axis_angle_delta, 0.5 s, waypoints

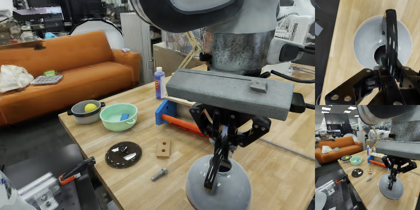R 416 -163 192, 3 0 -100, -42 91 -1, 15. Camera 175 -340 446, 44 76 -48, 85 -52 -5

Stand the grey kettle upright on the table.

position: 19.6 -0.5 -2.3; rotation: -0.18 0.98 -0.02 1.3; gripper: 0.0
